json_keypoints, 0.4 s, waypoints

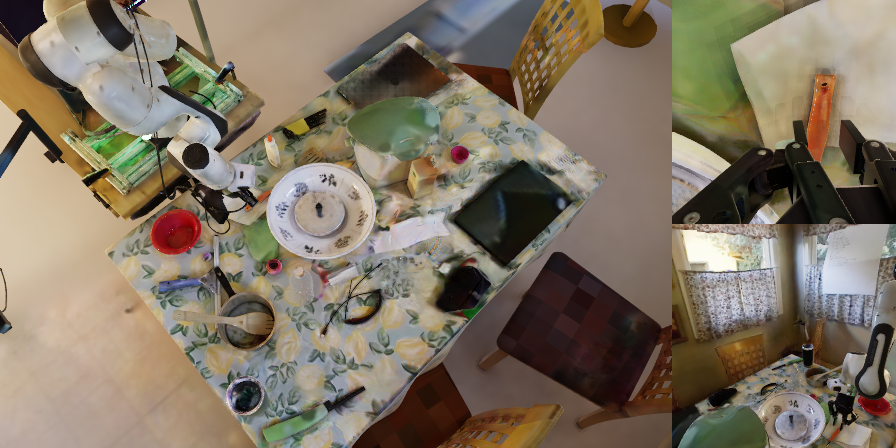R 370 5 45, 7 30 -95, -100 8 -4, 30. Camera 1058 -374 1369, -29 33 -90, 75 66 0
{"arm": {"points": [362.3, -30.5, 159.7, 395.3, 2.9, 46.4, 345.0, 7.1, 44.2]}}

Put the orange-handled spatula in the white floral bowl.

{"arm": {"points": [361.4, -18.9, 130.2, 395.1, 15.1, 17.2, 344.6, 19.4, 14.9]}}
